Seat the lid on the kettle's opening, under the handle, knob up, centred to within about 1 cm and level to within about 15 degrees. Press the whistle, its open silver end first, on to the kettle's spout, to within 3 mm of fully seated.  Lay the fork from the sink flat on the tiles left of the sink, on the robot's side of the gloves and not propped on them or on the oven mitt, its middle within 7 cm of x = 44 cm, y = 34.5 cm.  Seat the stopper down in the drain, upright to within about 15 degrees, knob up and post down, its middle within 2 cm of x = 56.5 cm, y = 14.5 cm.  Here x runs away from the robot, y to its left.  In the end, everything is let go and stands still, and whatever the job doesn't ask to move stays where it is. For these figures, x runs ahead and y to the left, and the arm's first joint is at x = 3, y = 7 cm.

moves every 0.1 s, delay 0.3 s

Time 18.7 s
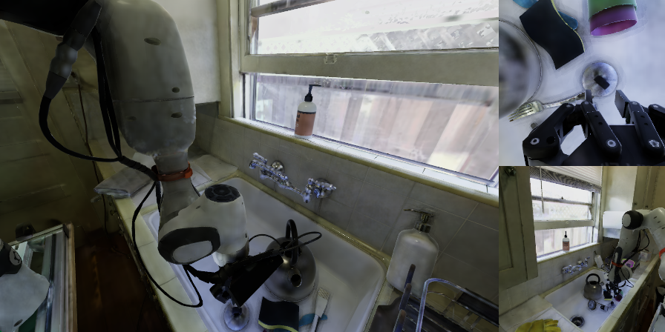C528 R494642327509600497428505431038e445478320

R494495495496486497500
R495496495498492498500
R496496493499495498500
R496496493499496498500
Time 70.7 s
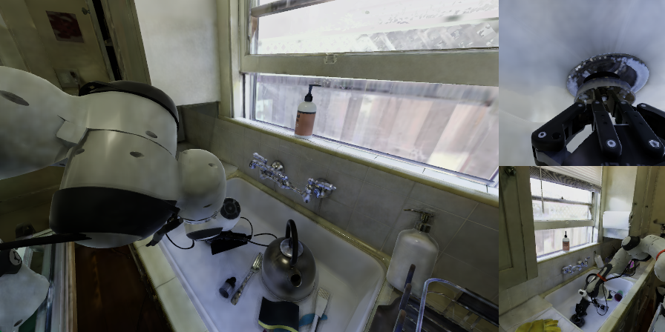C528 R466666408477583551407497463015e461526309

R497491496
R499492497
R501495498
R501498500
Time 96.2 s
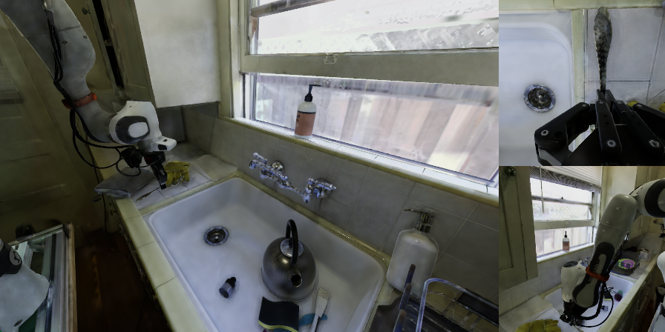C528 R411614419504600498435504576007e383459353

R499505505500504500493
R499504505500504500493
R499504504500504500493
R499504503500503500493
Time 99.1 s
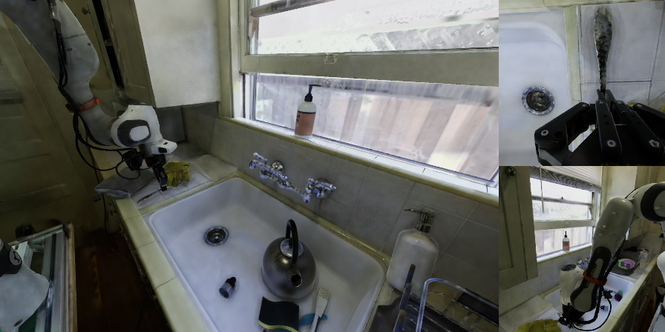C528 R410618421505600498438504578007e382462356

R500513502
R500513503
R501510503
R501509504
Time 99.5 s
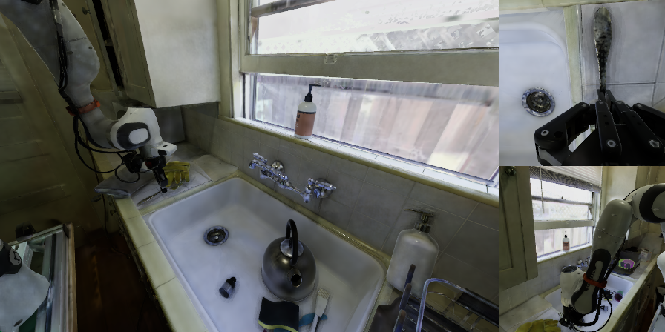C528 R410620420505600499438504579007e382463357

R501507504
R501506505
R501505505
R501505505
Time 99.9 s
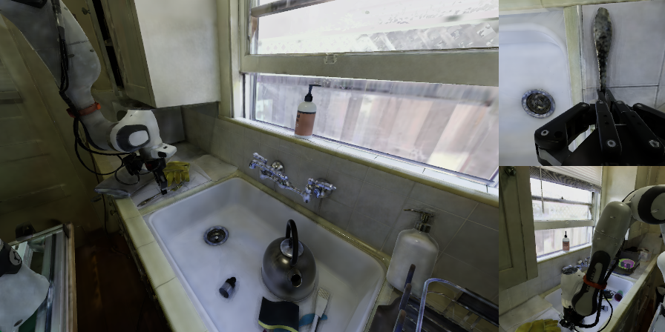C528 R410621420505600499438504579007e382464358

R501505504
R501504504
R501503502
R500501501
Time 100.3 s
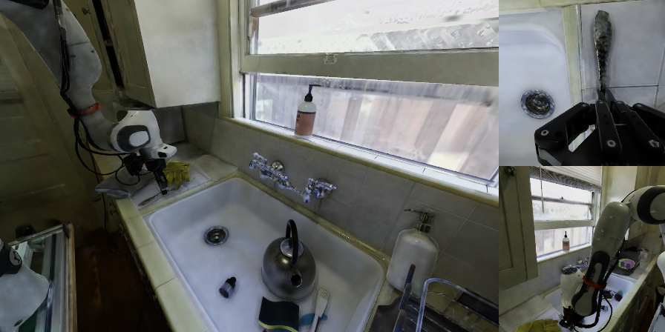C528 R410622420505600499439504579007e382464359

R500500500
hold
hold
R500500499500500499517
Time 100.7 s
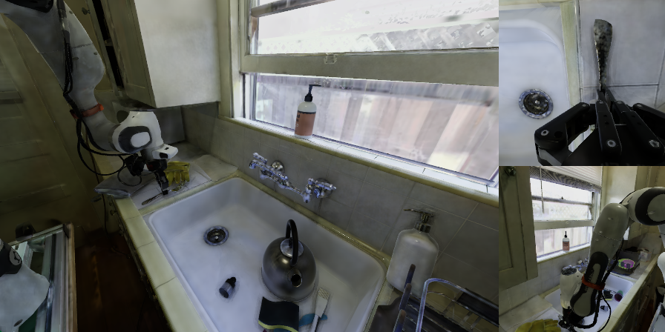C528 R410622421504600499438504578007e383465360

R500500499501500499517
R500500499500500499516
R500500499500500500507
hold
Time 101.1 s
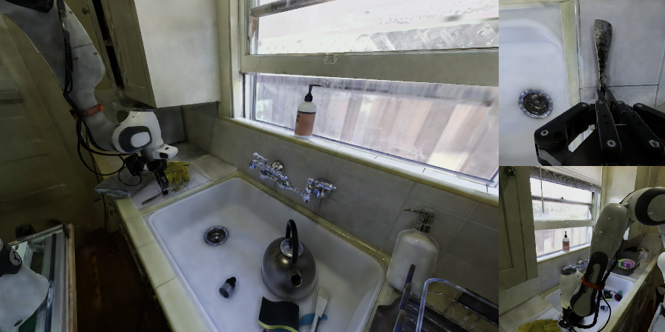C528 R411622421504600499438504578012e383465360

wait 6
R499488499
R498476499
R498465499
R496458496
R496465493
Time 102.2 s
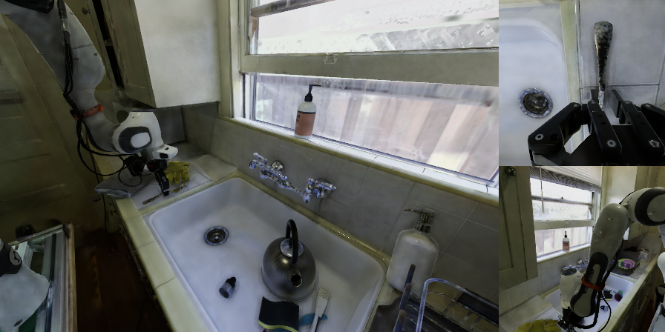C528 R411622422505600499438503578024e383465359

R497476491
R498487490
R499494490
R500497491
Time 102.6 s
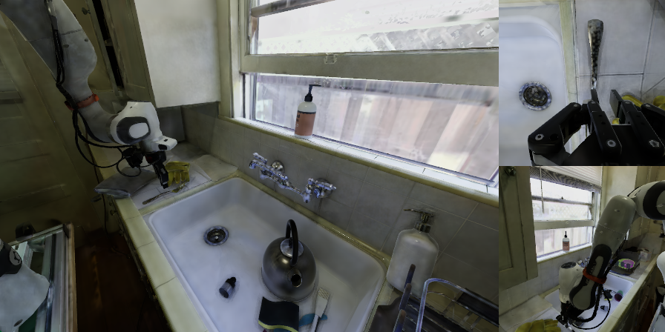C528 R410614424505600501437502578024e382461355

R500497492
R500496495
R499496497
R499496499
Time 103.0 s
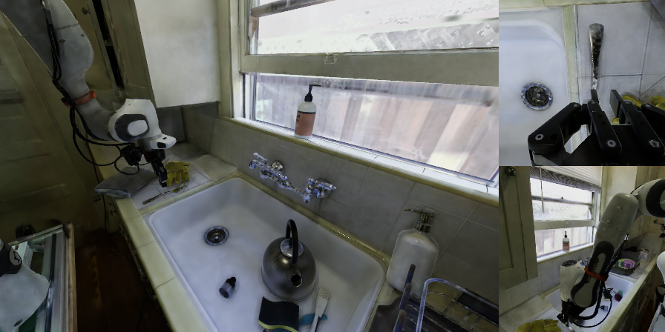C528 R410612422504600500437503578024e382459353

R499498499
hold
hold
hold
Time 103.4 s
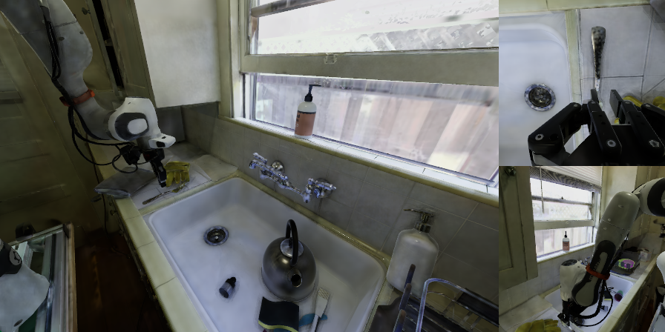C528 R410611421505600499438504578024e382458352

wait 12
R511505492499499500506
R522510482498497501506
R532514474497496502506
R538516469496494503506
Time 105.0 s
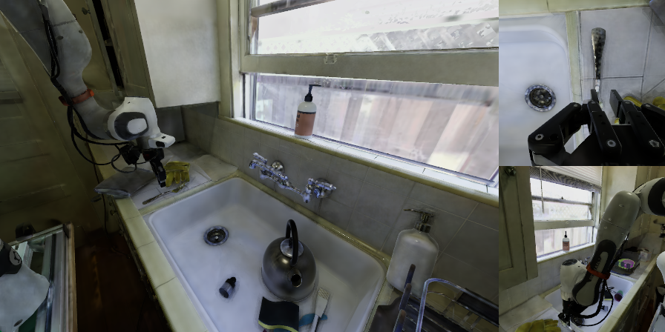C528 R410611421504600499438504578024e382458351

R538517468497494504505
R535517470497493504500
R532517470497493505506
R531517471498493505506
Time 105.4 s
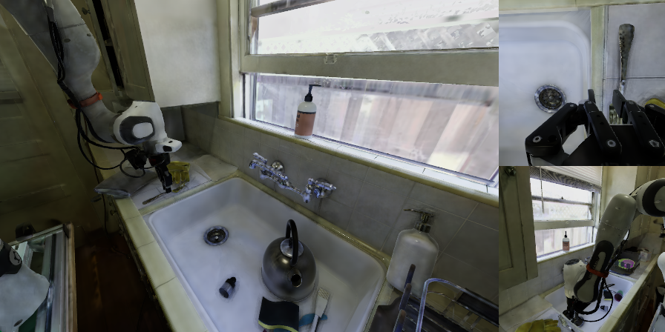C528 R419614413504600495436506577033e386459352

R531517472498494505500
R531517472498494505505
R531517472498494505505
R531518473498494505500
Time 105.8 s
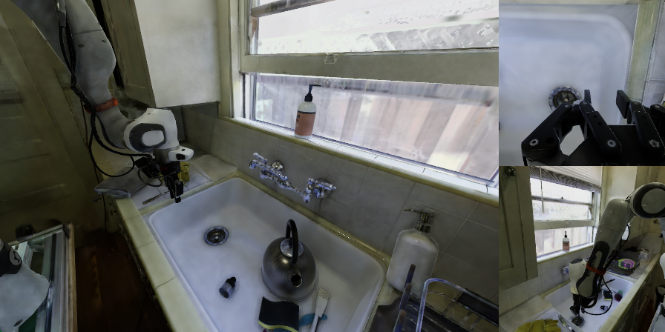C528 R430619403501600491432508572041e393460352

R531518473498494505506
R532518474498494506506
R533518476497494506500
R534518476497494506500
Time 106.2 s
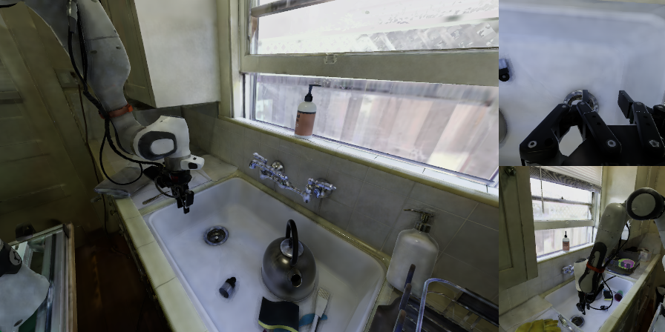C528 R440623393498599487428508569047e400462353

R535518476497494506500
R535519476497494506500
R535519475497493506500
R535519475497493506500
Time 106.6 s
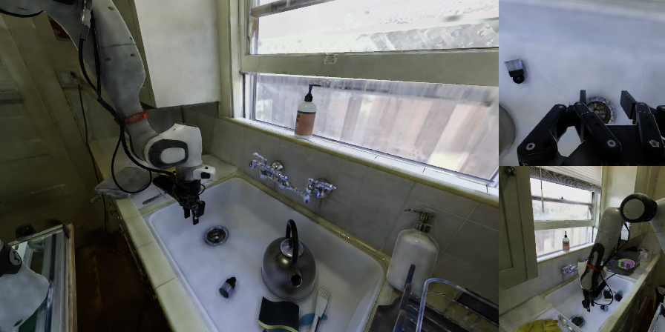C528 R450627383495598483425507565053e407465353

R536519475497493506500
R536519475497493506500
R537519474497493506500
R537519474497493505500
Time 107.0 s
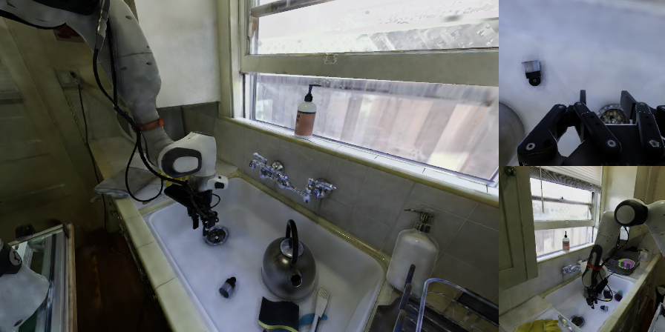C528 R460632374492598479421506561053e415470353

R538520473498493505500
R538520473498493506500
R536519475497494506500
R529515482498495505500
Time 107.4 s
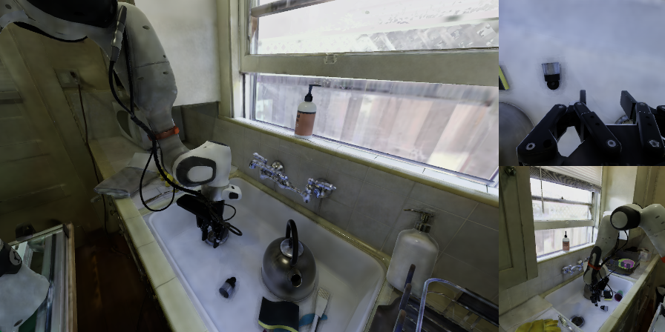C528 R470636365489596476418505557053e422474352

R525513486499495504500
R521511489499495504500
R519510490499496504500
R517509490499496503500
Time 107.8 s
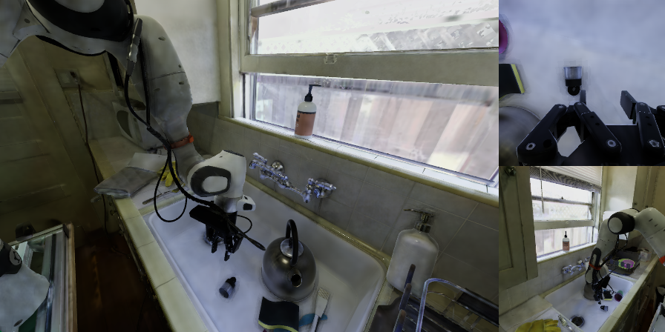C528 R479641356486595473416503554053e429480351

R516508492500497503500
R513507493500497503500
R512506494500497503500
R511506495500497503500
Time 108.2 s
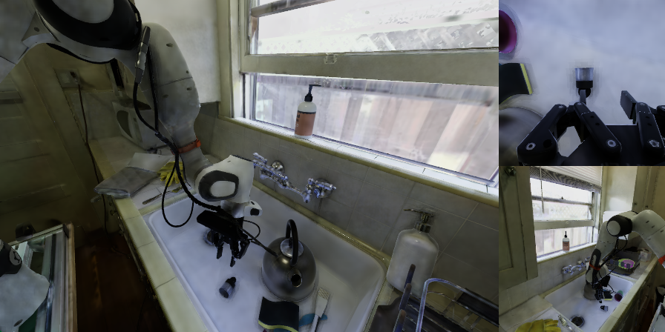C528 R483643353485594471414503552053e432483350

R511506495500497503500
R511506495500497503500
R509505496500498502500
R507504498
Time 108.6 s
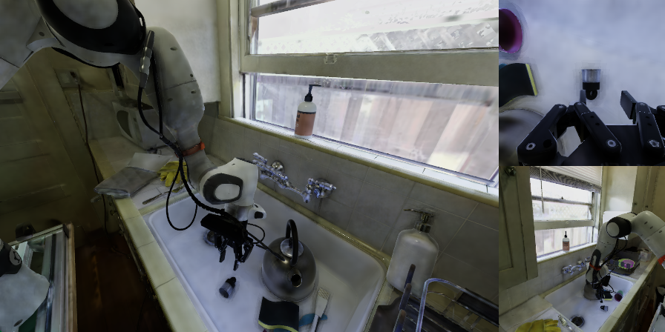C528 R486644351484594470414502551053e434485350

R505503499
R504502500501498502500
R503502500501498502500
R503502501
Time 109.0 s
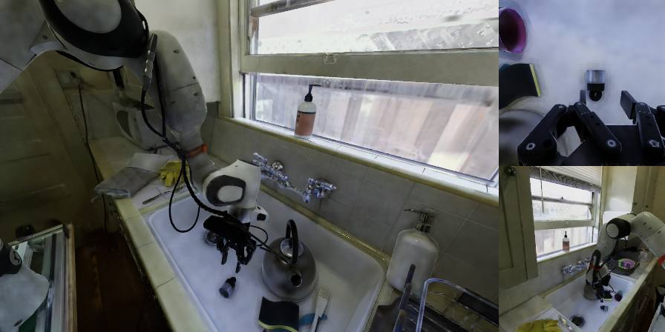C528 R487645350484594469414502550053e435486350

R502502501
R500502502
R499501502
R498500502
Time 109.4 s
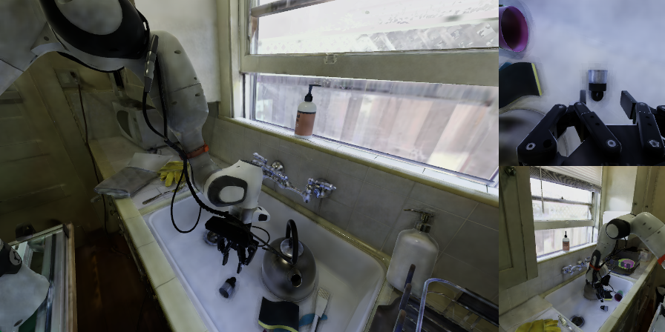C528 R488645349484594469413501549053e435486349

R498500501
R499499501
hold
hold
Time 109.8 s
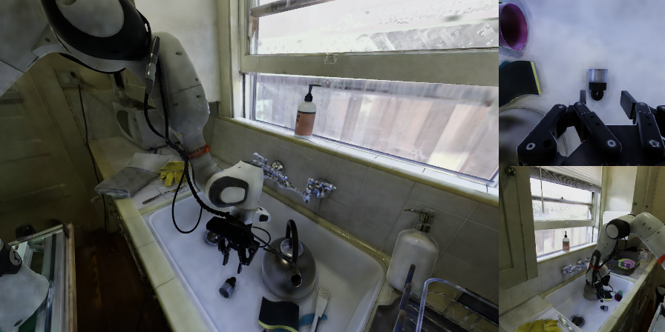C528 R488645349483594469413500549053e436487349

hold
R498513498499500500500
R497526496498500501500
R497526497
R499532497
R501532498
R503529499499501499500
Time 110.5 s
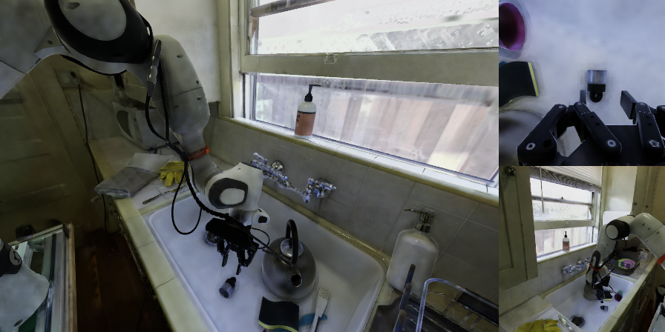C528 R487648349482593469412499548053e437488349

R504527499
R504523500
R504520501
R504515502501502497500
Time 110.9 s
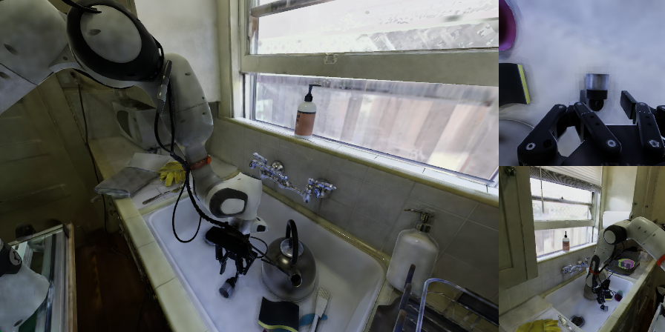C528 R486655347480592467412498548053e439495351

R504513502501502497500
R503512502501502497500
R503513502501502497500
R503514502501502497500
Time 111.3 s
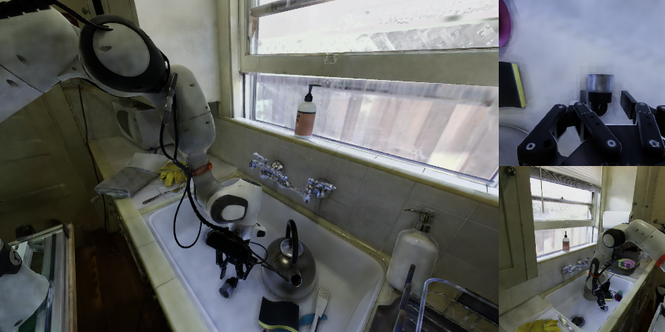C528 R486660347480592466412498547053e440499352

R503513502501502497500
R503510502501502498500
R503508502501502498500
R503506503501502497500
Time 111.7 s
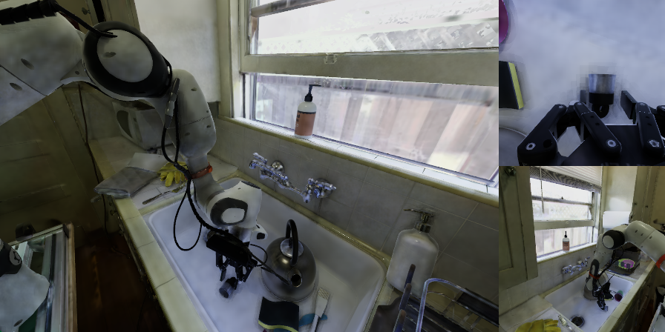C528 R486662346480592466412498547053e441501352

R503504503501502497500
R503504503501502497500
R503504502501502497500
R502503502500502498500
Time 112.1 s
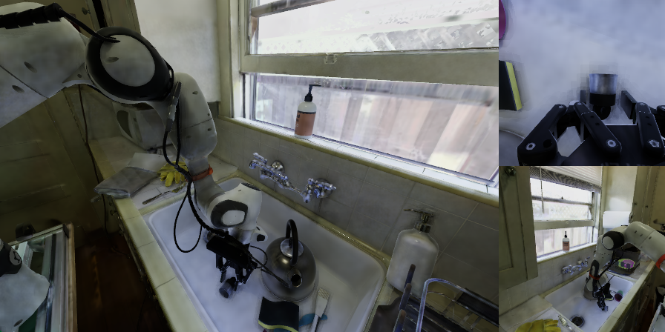C528 R486664346480592466412498547053e441502352

R500503501
hold
hold
hold
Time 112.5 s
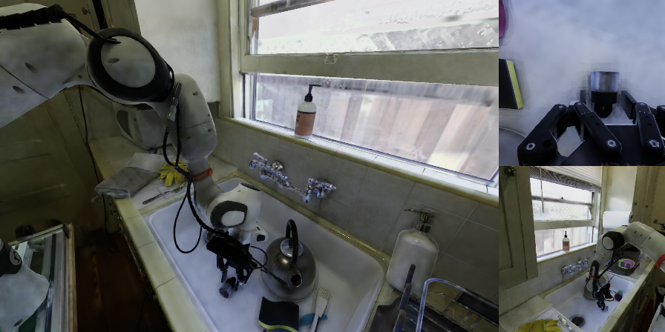C528 R486664347481593467412500548053e442502352

hold
hold
hold
hold
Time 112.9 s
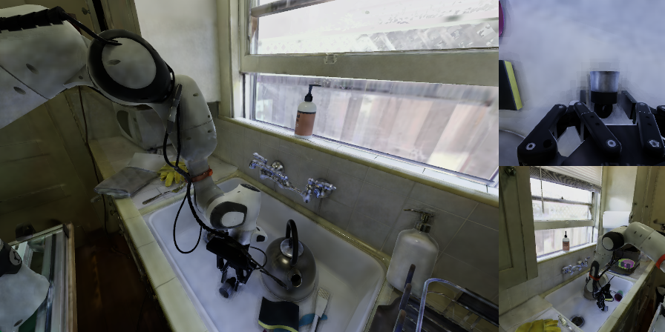C528 R486665347482593467413500549053e442503352

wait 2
R500499498
R501499498
R501499498500500500460
R500499499500500500460
R500499499500500500460
R500499500500500500461
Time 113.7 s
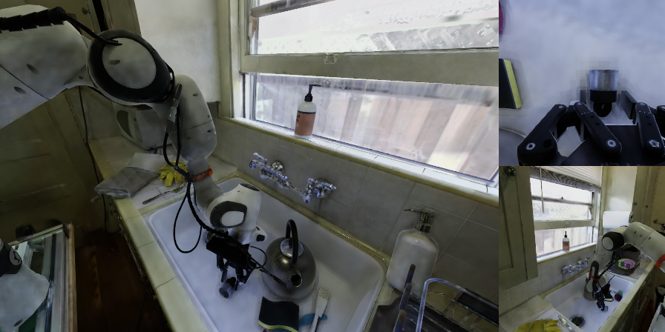C528 R486665347482593467413500549051e441503352

R499499500500500500465
R499499500500500500465
R499499500500500500465
R499499500
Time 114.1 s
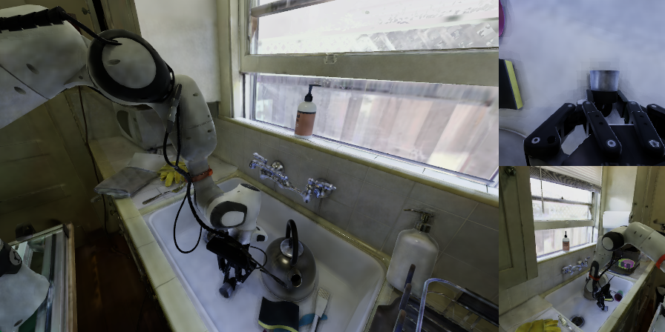C528 R486665347482593467413500549035e441502352

R499499499
R500499499
R500499499
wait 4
R499482500
R499465500
R502456498499504498490
R503452497499508495490
R506459493498514492490
R506470490498518489490
R508479489498521487490
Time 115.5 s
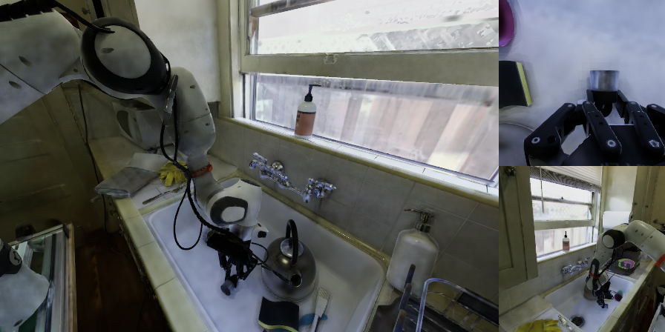C528 R488659347484593467414502550035e440499352

R511485489498522486490
R513487489498523485490
R514487490499523485490
R515487491499523484490
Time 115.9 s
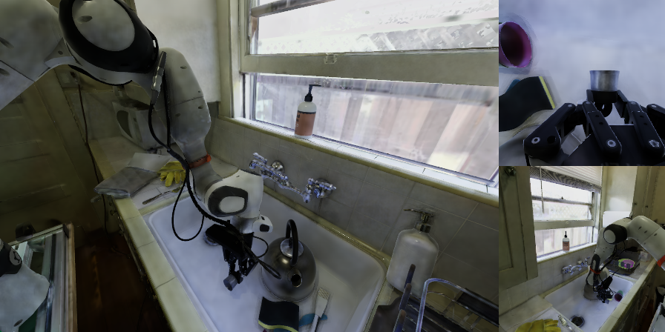C528 R492650344488594467425513564035e436492352

R515487491500523484490
R515487491500523484490
R515487491501522485490
R515487490501522485490
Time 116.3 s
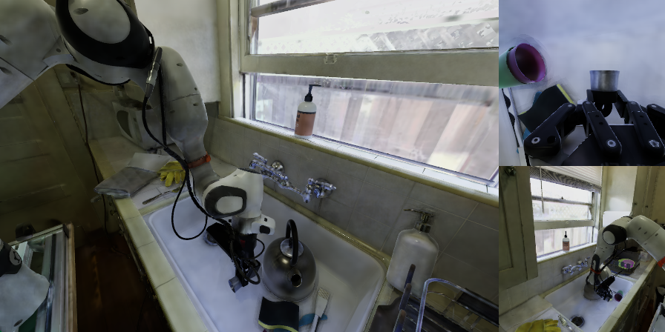C528 R497648340495594467445525580035e434491355

R515488490502523485490
R515488490502523485490
R515489490503523484490
R516490490503522484490
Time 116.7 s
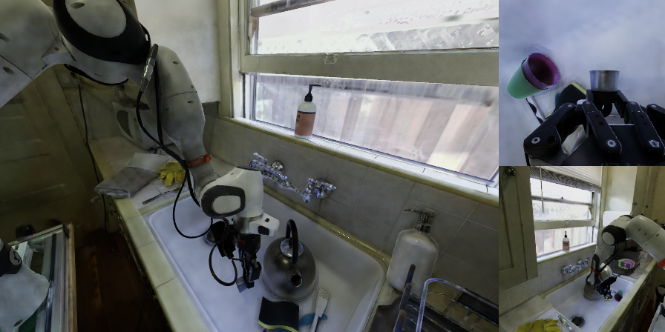C528 R502644337502594467469532590035e431491357

R516490490503522485490
R516491489503522485490
R517492489503522485490
R518493488504522485490
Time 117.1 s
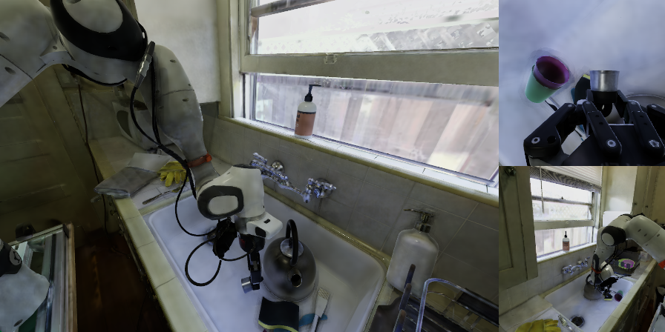C528 R507640334510594468497532595035e429490358

R518494488504522485490
R518494488504522485490
R518494488504522485490
R518494488505522485490
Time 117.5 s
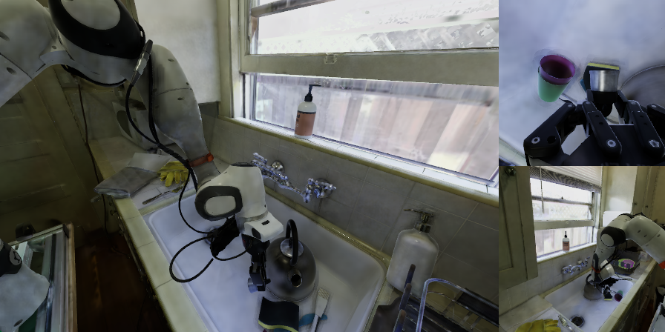C528 R512637331516594469523526594035e428490359

R519494489505522484490
R519494488506521485490
R519494488506521485490
R519494488506521485490
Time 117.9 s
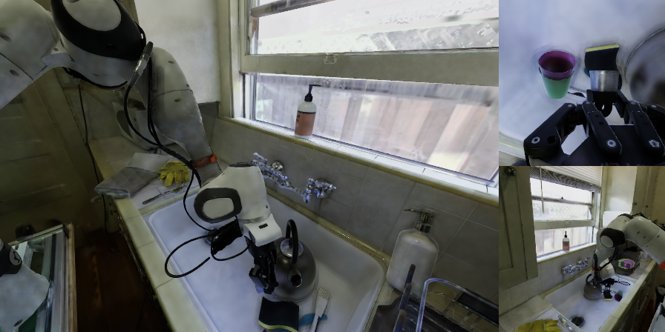C528 R518634328523592470548516586035e428491360

R520494488507521485490
R521494489508521485490
R522494490508521485490
R523495489509521486490
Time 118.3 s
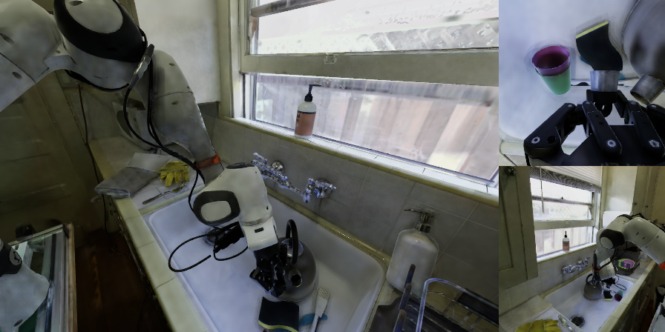C528 R523631324530590470568502573035e428492361

R524496489509521486490
R525496489510520485490
R526496489510520485490e517507489
R524499493511519486490
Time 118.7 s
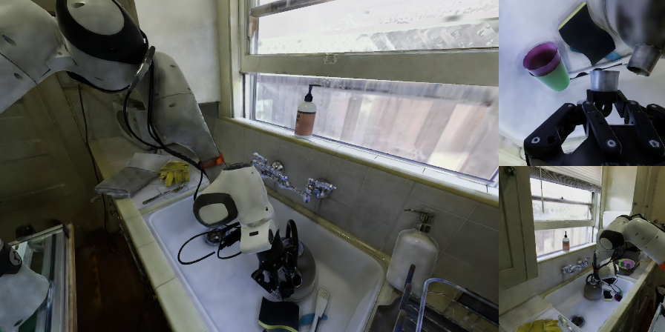C528 R527627321537588470582485556035e429493360

R523502497511518487490
R518507505508512491490
R514511510505507494490
R510513513503503497490
